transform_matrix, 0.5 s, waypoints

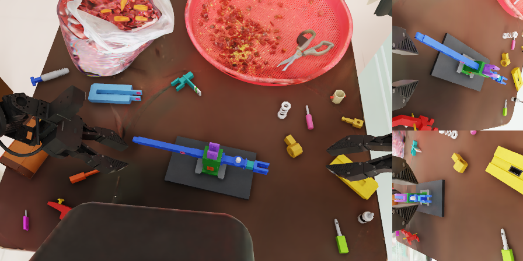R 351 -312 179, 10 69 -71, -99 14 0, 32. L 346 154 114, 5 -65 -76, -97 -20 11, 42. Camera 73 -45 819, 45 4 -89, 9 -100 0
right matrix: -0.095 -0.991 0.096 0.351 -0.708 0.135 0.694 -0.312 -0.700 -0.002 -0.714 0.179; gripper: 0.032
left matrix: 0.219 -0.975 0.047 0.346 -0.731 -0.196 -0.653 0.154 0.646 0.108 -0.756 0.114; gripper: 0.042

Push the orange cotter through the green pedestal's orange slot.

right gripper: 0.033
left matrix: 0.463 -0.883 0.080 0.315 -0.865 -0.469 -0.179 0.281 0.196 0.014 -0.981 0.082; gripper: 0.043
